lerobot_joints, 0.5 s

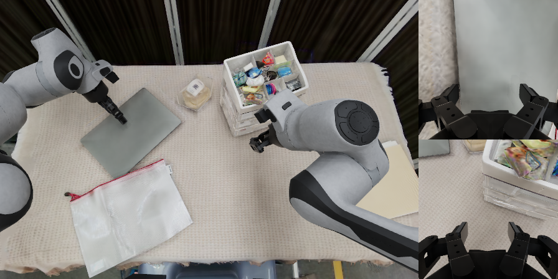R joints -87 31 92 -144 -47 155 -43, 509 -135 192, 29 22 -93, 64 -77 2, 58. L joints 28 51 -19 -84 1 113 10, 623 343 29, -27 -31 -91, -61 -68 41, 85. Camera 260 8 831, 34 1 -94, 3 -100 0
{"right_j1.pos": -86.5, "right_j2.pos": 30.9, "right_j3.pos": 91.6, "right_j4.pos": -144.2, "right_j5.pos": -47.3, "right_j6.pos": 154.7, "right_j7.pos": -43.3, "right_grip.pos": 69, "left_j1.pos": 28.1, "left_j2.pos": 51.1, "left_j3.pos": -18.7, "left_j4.pos": -83.5, "left_j5.pos": 0.6, "left_j6.pos": 112.7, "left_j7.pos": 9.6, "left_grip.pos": 100}

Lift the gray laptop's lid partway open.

{"right_j1.pos": -74.8, "right_j2.pos": 32.8, "right_j3.pos": 92.6, "right_j4.pos": -139.8, "right_j5.pos": -43.4, "right_j6.pos": 141.9, "right_j7.pos": -51.7, "right_grip.pos": 100, "left_j1.pos": 28.1, "left_j2.pos": 49.8, "left_j3.pos": -18.8, "left_j4.pos": -85.1, "left_j5.pos": 0.5, "left_j6.pos": 113.0, "left_j7.pos": 9.4, "left_grip.pos": 100}
